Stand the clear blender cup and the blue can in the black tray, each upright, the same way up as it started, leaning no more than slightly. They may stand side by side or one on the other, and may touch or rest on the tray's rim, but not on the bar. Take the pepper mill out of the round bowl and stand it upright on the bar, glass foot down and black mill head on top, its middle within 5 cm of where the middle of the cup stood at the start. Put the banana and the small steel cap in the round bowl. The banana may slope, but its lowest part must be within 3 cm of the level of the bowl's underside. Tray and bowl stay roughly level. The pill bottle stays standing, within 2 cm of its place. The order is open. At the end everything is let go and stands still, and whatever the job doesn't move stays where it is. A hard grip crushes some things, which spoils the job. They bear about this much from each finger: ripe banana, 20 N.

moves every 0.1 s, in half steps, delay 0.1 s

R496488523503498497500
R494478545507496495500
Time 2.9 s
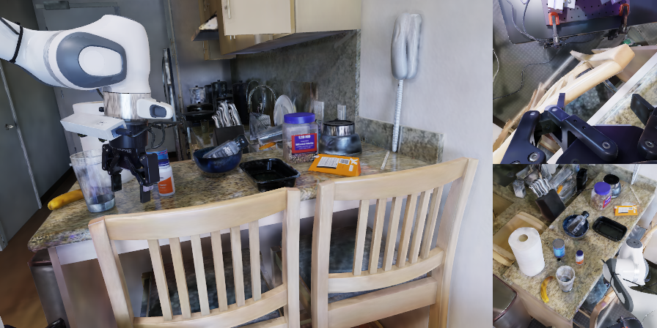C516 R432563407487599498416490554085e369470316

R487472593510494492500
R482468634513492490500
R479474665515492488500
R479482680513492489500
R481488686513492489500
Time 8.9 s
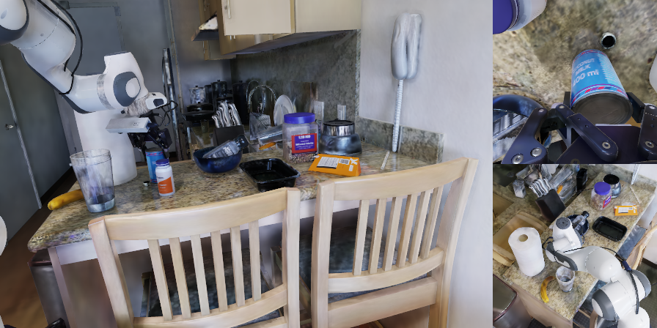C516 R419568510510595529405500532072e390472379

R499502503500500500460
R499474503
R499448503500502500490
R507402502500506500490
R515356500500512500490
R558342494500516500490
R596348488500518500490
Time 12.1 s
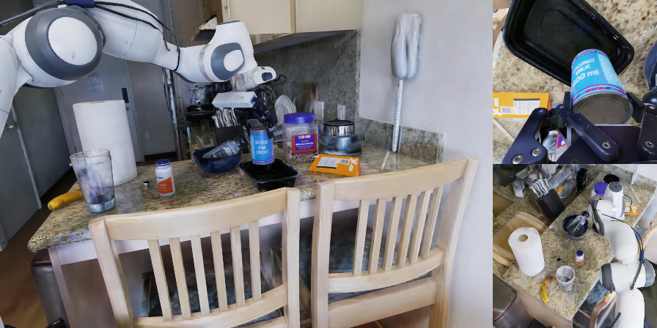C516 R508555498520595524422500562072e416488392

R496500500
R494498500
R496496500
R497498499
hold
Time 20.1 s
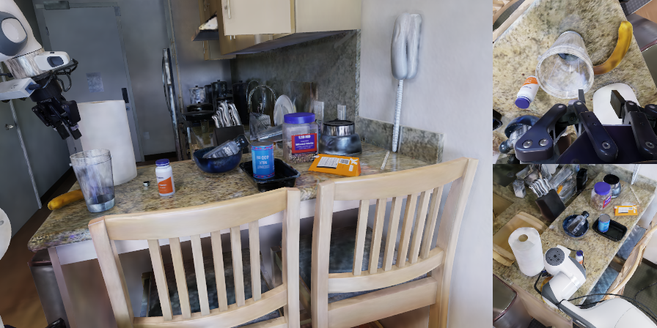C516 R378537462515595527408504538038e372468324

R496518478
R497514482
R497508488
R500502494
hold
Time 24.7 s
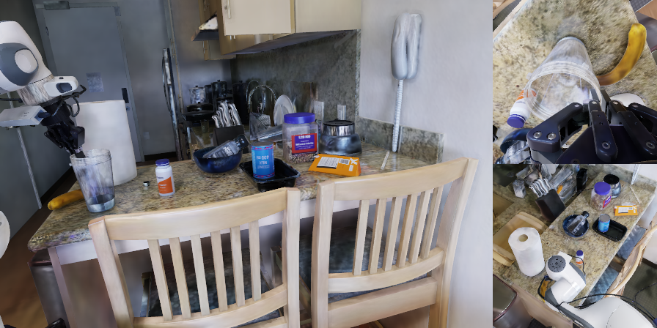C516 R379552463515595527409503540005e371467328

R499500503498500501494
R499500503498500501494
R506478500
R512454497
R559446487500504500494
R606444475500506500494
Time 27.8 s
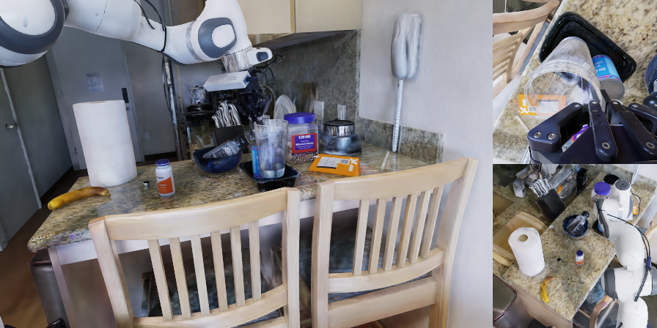C516 R506541483522595520423504564005e409478382

R500476504503494501495
R499482503
R499492503
R498498501
hold
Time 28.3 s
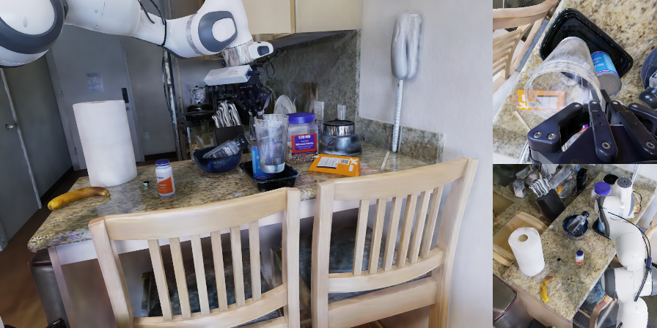C516 R506538484521595522422503562005e409478382

hold
hold
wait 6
R497518499
R496536500
R496554500
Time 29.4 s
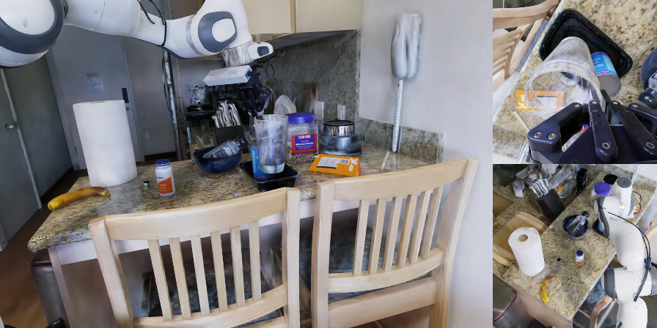C516 R506541483520596521422503562005e409478383

R496562501
R498560501
R498554501
R498534501
R496516501
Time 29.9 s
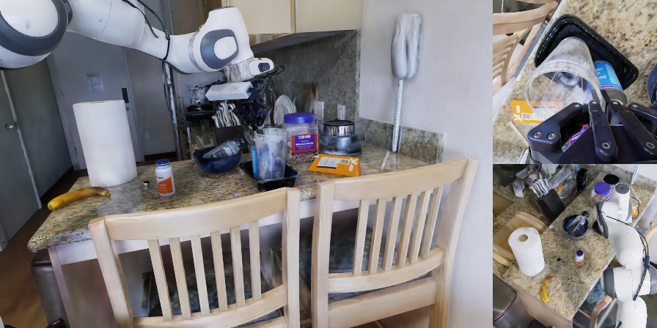C516 R506550483520596520422503562005e409478384

R496508501
R496508500
R496508500
R496508500
R495508498
R494508496
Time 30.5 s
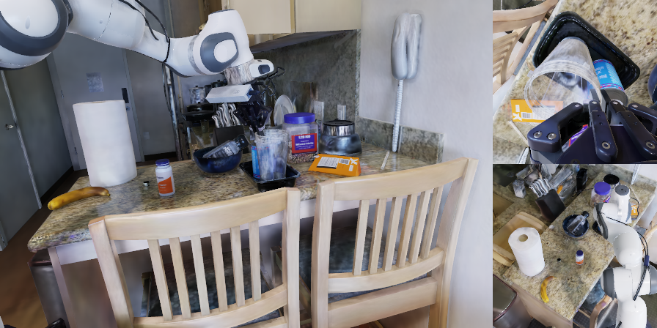C516 R506550484522595522422503562005e409478383

R494506496
R495506498
R495506498
R496506500
R496506500
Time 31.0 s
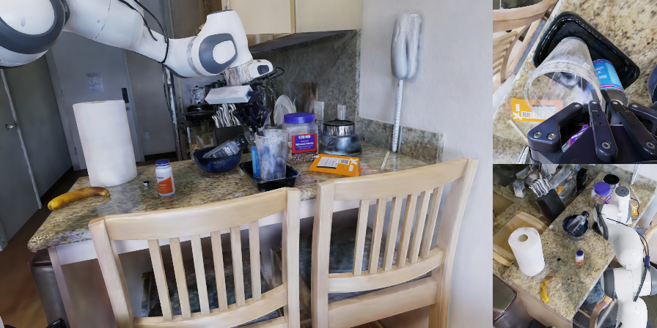C516 R506550484522595522422503562005e408478383

R496506500
R496506500498500501525
R497506499498500501525
R499504498498500501523
R507490502502502499513
R510482505
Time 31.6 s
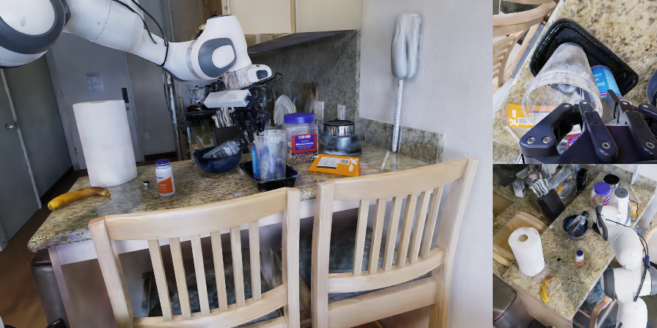C516 R504554483520596521422503562030e408478383

R510480505
R510482505
R508486503
R503492503
hold
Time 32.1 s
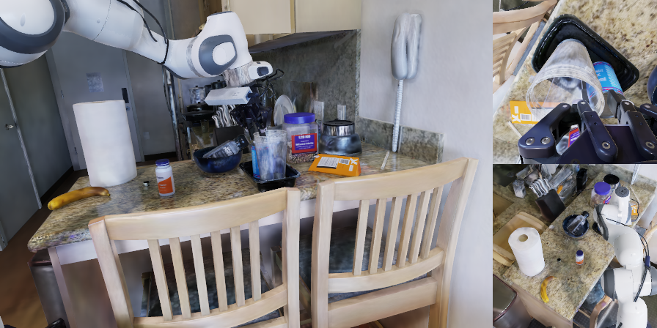C516 R505551483522595522422503562029e408478382

hold
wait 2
R494476496
R487452490
R478434494492480497500
R471426497484460493500
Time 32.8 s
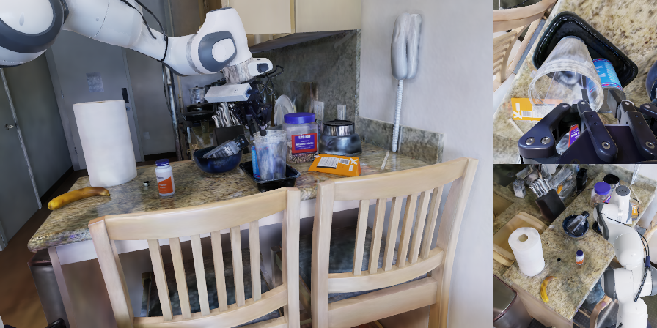C516 R505546484522595523421503562029e408477382

R463452515479438489500
R461482533473426485500
R462510545470420484500
R467526552469416482500
R473532556469416482500
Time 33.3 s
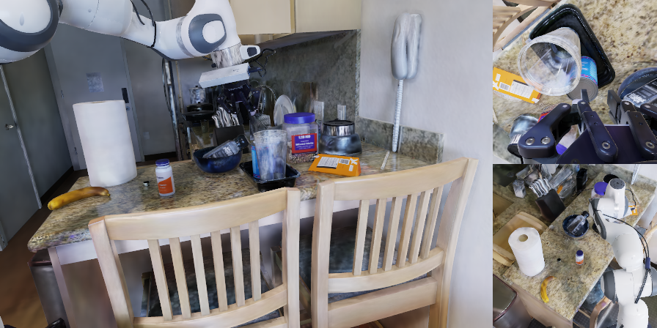C516 R496540489519596520404514523029e407477383

R477532556469416480500
R477528556469414480500
R477526556469414480500
R477524556469414482500
R477524556471414481500
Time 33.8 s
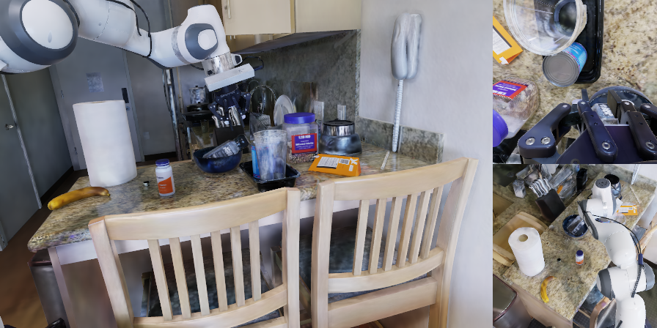C516 R488546500520597514410524465029e408482390

R478524558471414481500
R478526558471414481500
R476526559470414479540
R474526560470414479540
R473528562471414481540
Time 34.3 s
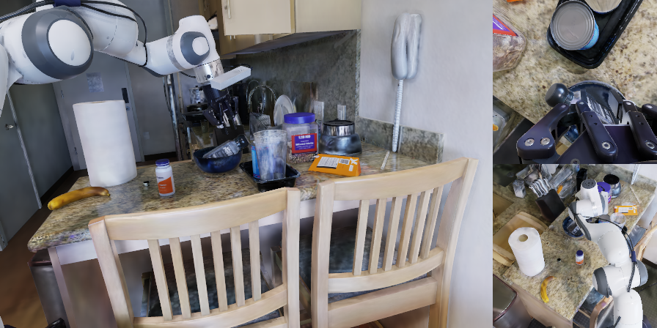C516 R482550510524596511439524424042e409487396

R471528563469416482540
R472528565471416481533
R471528569471418481524
R475526562476428484515
R481522555480440487505
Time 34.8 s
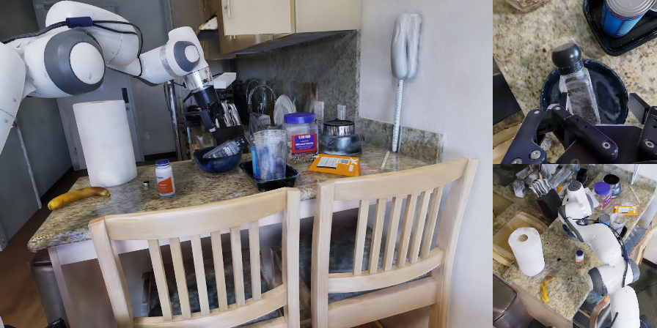C516 R473555521528595509489513401085e409494403

R493514537485460489500
R503508523491476493500
R507504512493486494500
R507502506494490496500
R506500504494492496500
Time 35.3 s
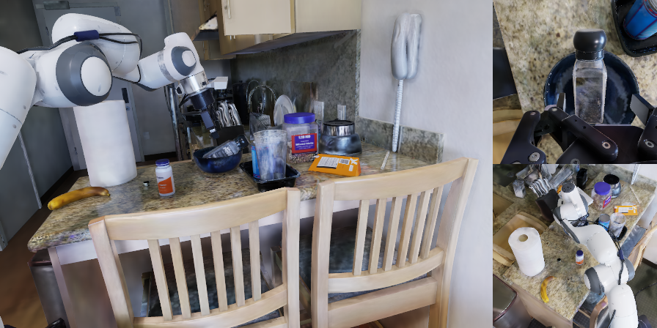C516 R472556525530595509500509400085e409498407

R504502505494494496500
R502504506497494497500
R500504506
R500504504
hold
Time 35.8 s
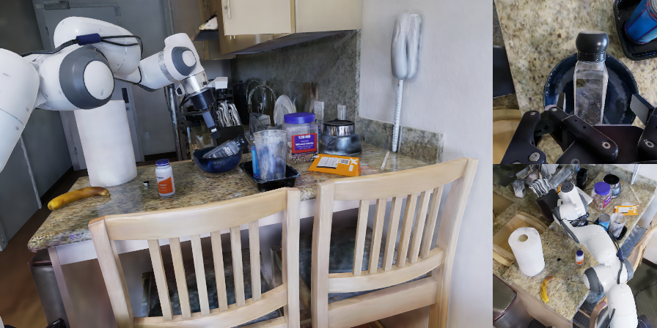C516 R473557525531595508503508400085e409500408

hold
hold
R499498496
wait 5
R509520501
R519540505
R527566509
R535586512
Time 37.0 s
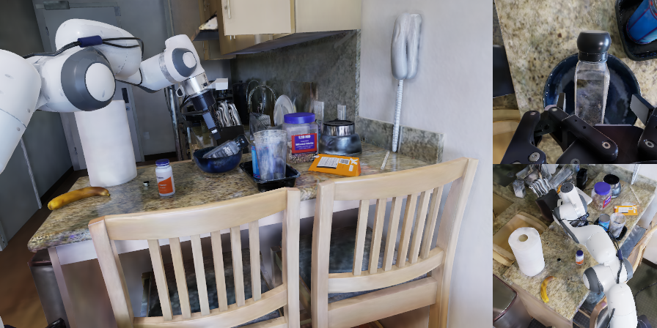C516 R474561525530595507503506400085e410502409

R539588517
R536582516
R529554514
R520526512
R513508510
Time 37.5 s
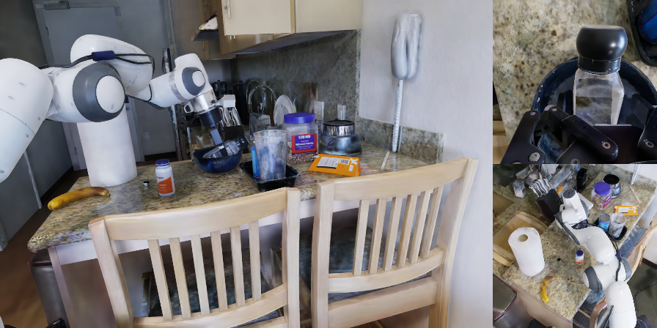C516 R478573526530595506503506400085e412506411

R510498509
R510498509
R510498509
R510500505
R507502502
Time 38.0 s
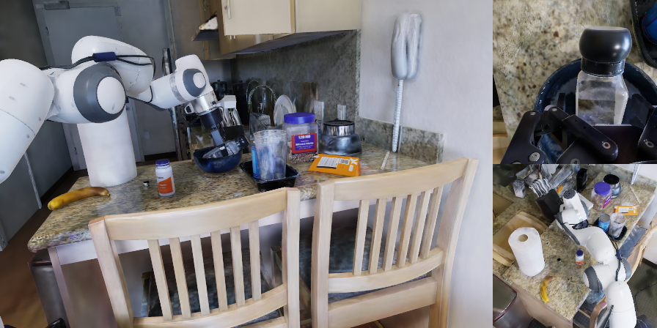C516 R479572527530595508503507400085e412506411

R504502500
R502504499
R500504500
R499504498
R498504501
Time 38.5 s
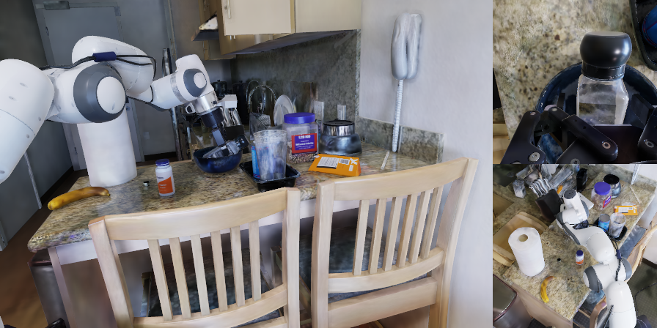C516 R479573527531595508503508400085e412506411

hold
hold
hold
hold
R500500500500500500460
R500498500500500500460
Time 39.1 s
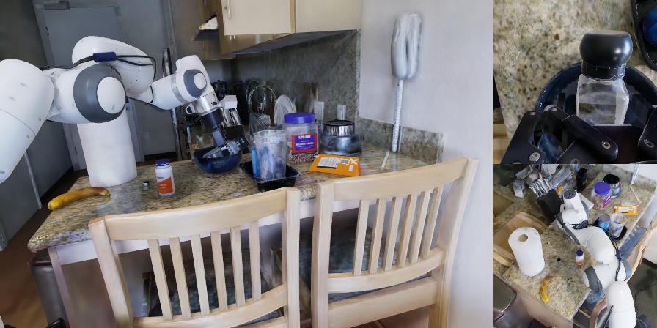C516 R479573527531595508503508400082e412506411

R500498500500500500460
R500498500500500500460
R500498500500500500460
R500500500500500500460
R500500500500500500460
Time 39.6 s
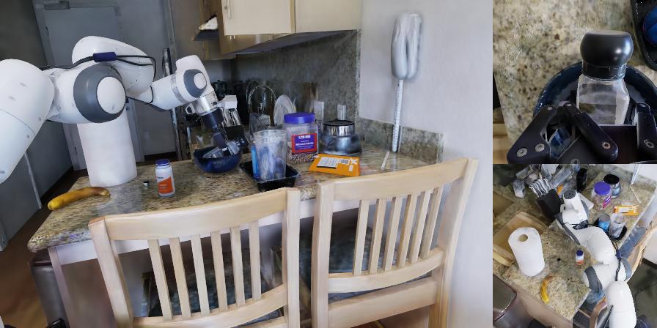C516 R479573527531595508503508400058e412506411

R500500500500500500460
R500472500499500498490
R500446500500500494490
R495398493500500485490
R489358483499500475490
R459348445496502469490
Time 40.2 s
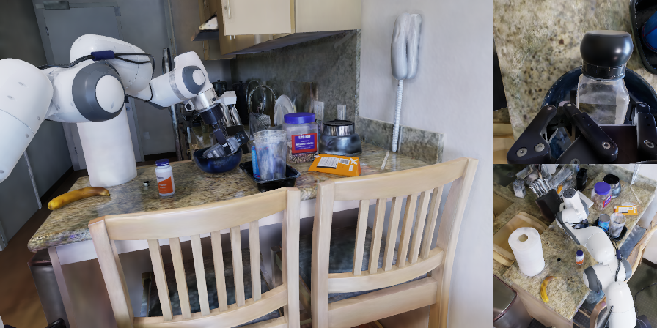C516 R480562529538592511506509401058e408500407

R432354411497504465490
R407382373497508465490
R393404349498508467490
R386428332498506468490
R383446323499506470490
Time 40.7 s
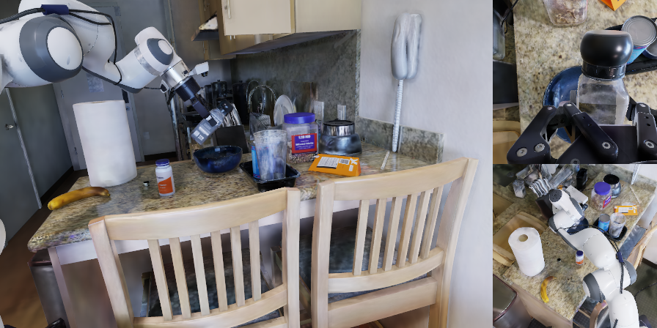C516 R467540516557582509507505400058e397483394

R379458324501504470490
R376460332505502468490
R369460343506502465490
R364462347506502465490
R359464356505504464490
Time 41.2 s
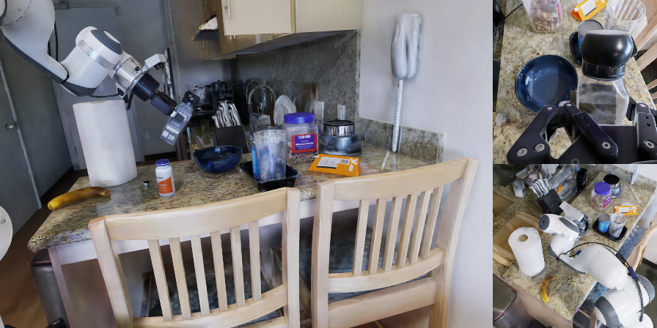C516 R441533490573568508509502400058e384468368

R356464365505504464490
R355470379506504461490
R357472389506504461490
R359488399507504458490
R362502406508502456490
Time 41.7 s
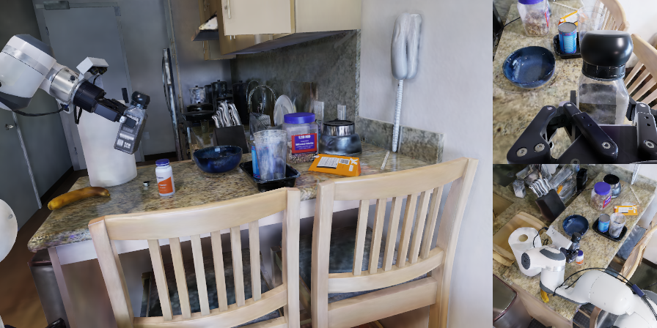C516 R415532472584554507509499400058e378465355

R378536419509502451490
R393564430510502449490
R425596452511502451490
R450620472509502453490
R477612492508504460490
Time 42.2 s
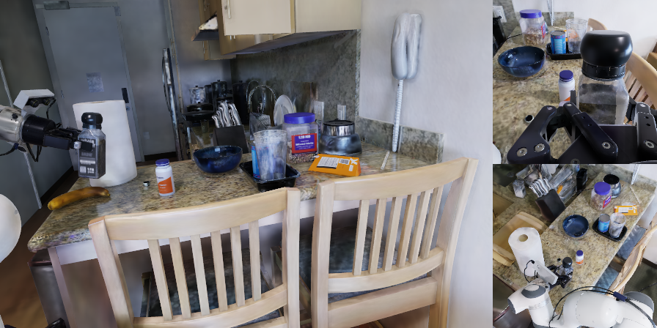C516 R394547458595530509510498401058e373466359

R493594503508504467490
R497564510508504477490
R495538510509502486490
R492516512512502491490
R490506513512502493490
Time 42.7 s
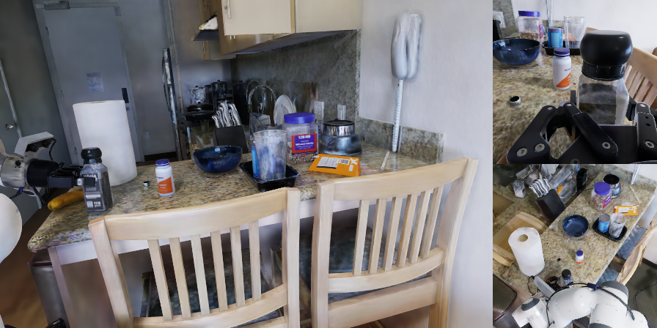C516 R394565457598518508508496400057e370471376

R489502511511500496460
R489502511509500496460
R489502511509500496460
R489502511509500496490
R489502511507500497490
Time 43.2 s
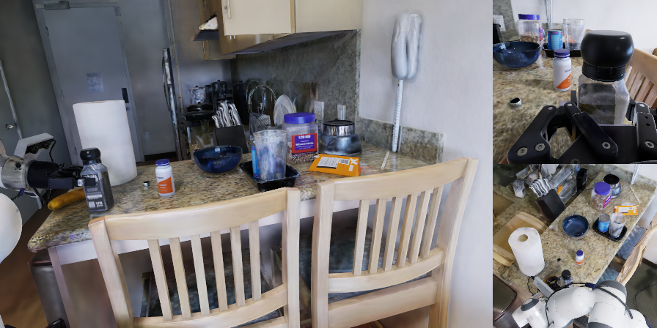C516 R394565457598517508508497400057e370472377

R489502511507500497490
R490502508506500498490
R491502506
R495502504
R496502501
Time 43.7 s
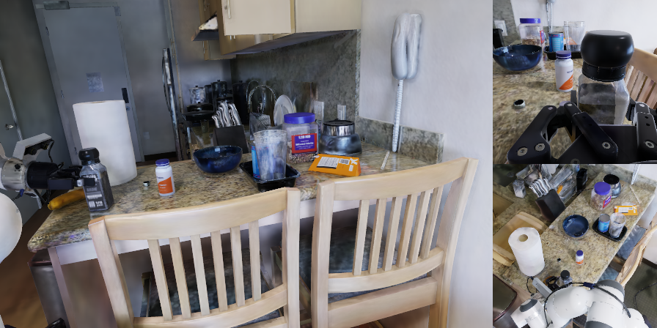C516 R393565459599515508508499400057e369472379

hold
hold
hold
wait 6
R502502499501500502528
R502502499501500502528
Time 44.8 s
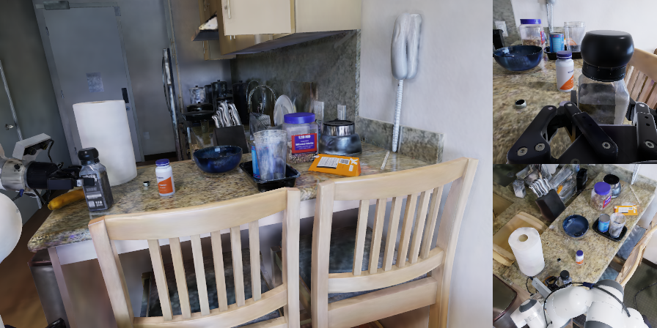C516 R393565459599515508508500400057e369473379

R502502499501500502528
R505496496499502498521
R507490495499502498512
R507488495
R507488495
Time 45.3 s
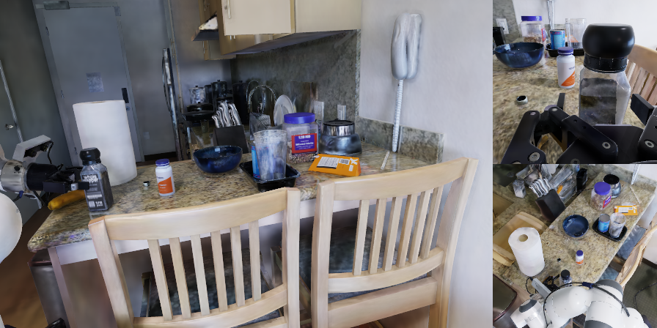C516 R392567459598517509509500400085e369473380

R505488496
R502488495
R500488496
R500490496
R500492496
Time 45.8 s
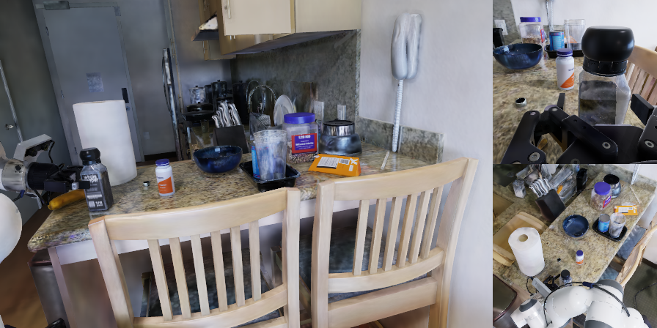C516 R393565459598516508508501400085e369473380

R499496496
hold
hold
hold
hold
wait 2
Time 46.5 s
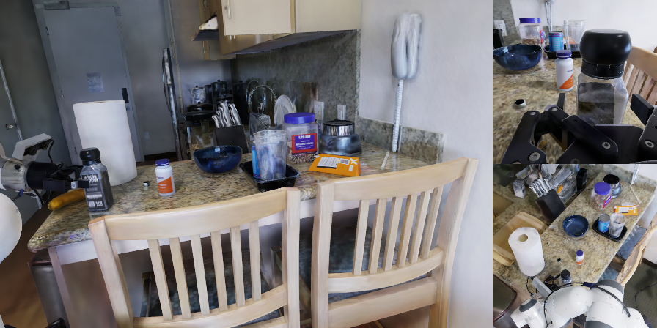C516 R393565458598516508508500400085e369472379

hold
hold
R474498500
R449496496
R422472494506506509500
R407452498513512516500
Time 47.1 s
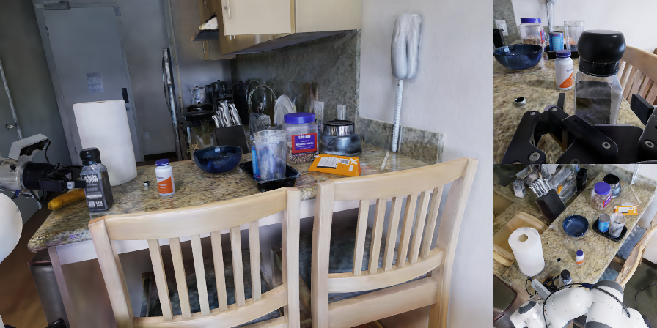C516 R388564457598516508508500400085e369472377

R429422505522522528500
R458398508528528538500
R490388513533532545500
R508384516534534549500
R526396526533534551500
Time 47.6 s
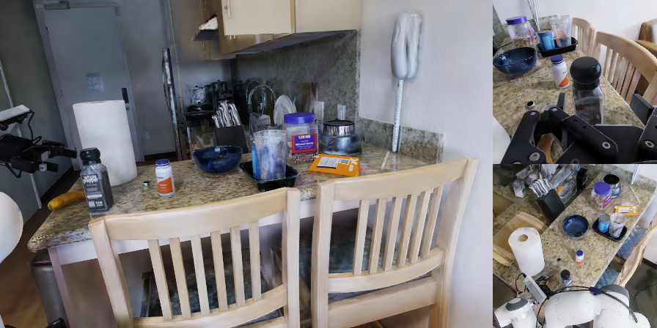C516 R379544455592538496488517402085e370468367

R535412540534532553500
R551434557534532553500
R565450571536532553500
R576470584535532551500
R584486594535532551500
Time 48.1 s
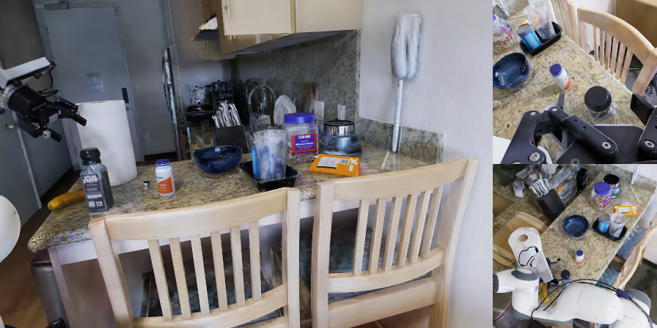C516 R389531463573567490462529413085e375465359

R588506597532532550500
R588520597532534550500
R585536595532534550500
R582550599534534547500
R572570596534534547500
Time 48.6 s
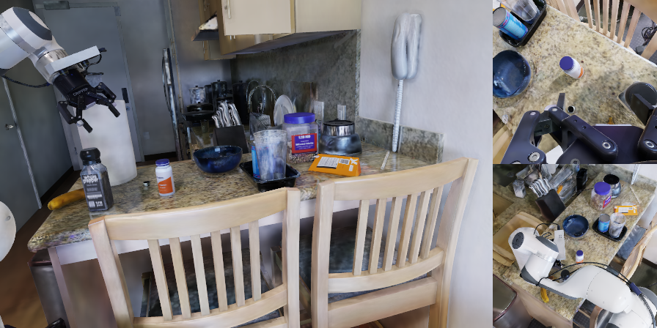C516 R403533474549587494438530428085e379465360

R562584592534534547500
R548598582534536547462
R538606573533538545462
R528616564533538545465
R521620558533540545475
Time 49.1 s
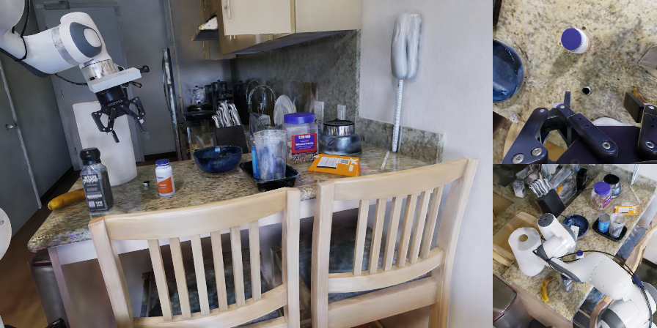C516 R410549488519598506418519446061e384466365

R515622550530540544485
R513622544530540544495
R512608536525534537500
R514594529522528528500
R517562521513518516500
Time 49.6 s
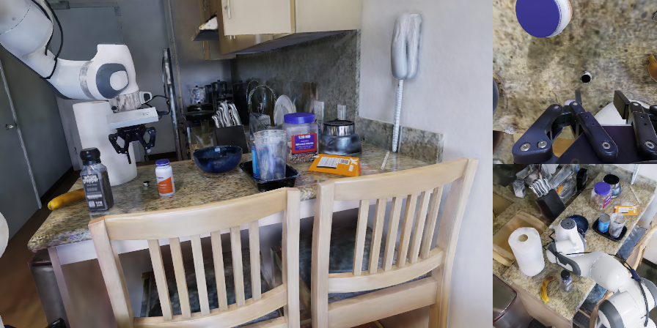C516 R409568495494597523405502467046e387467369

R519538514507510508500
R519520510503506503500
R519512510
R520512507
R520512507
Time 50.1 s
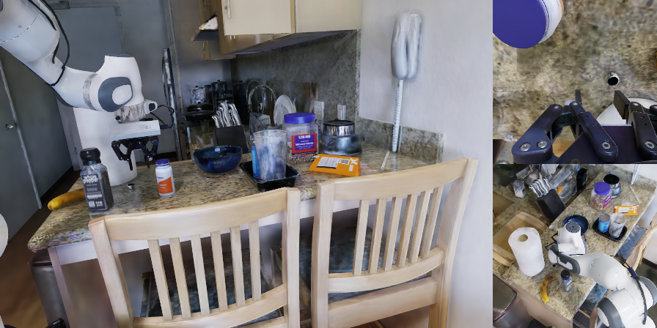C516 R409571496491596525404499471046e387468371

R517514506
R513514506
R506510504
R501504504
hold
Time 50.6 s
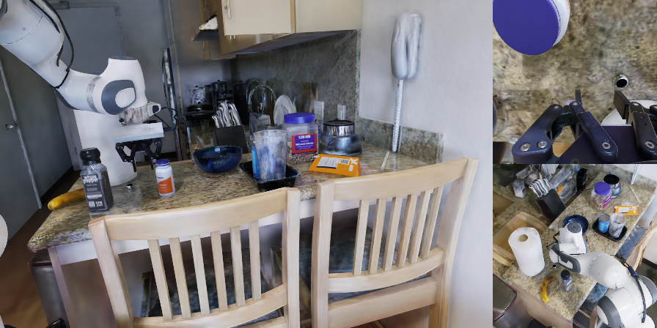C516 R411573496492596526404499472046e388468372

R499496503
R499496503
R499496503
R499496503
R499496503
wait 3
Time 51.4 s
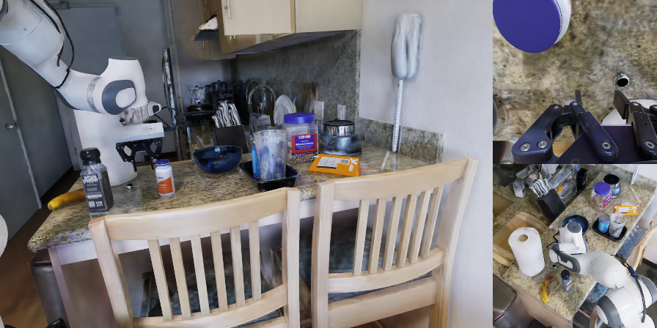C516 R411573497492596526404500471046e388469372

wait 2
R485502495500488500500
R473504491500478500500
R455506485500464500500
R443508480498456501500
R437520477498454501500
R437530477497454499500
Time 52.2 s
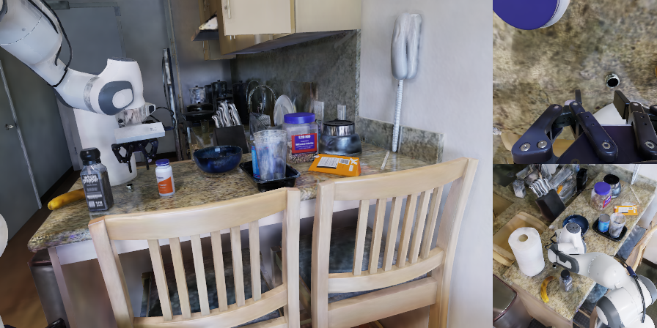C516 R404574497487596525412500453046e387469372

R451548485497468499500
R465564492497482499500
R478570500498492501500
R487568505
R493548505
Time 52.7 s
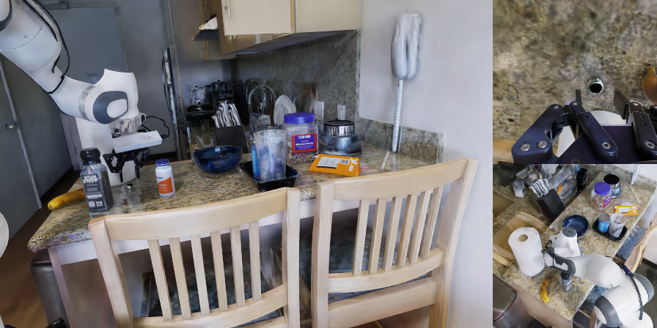C516 R398584496483596521419499441046e387470376

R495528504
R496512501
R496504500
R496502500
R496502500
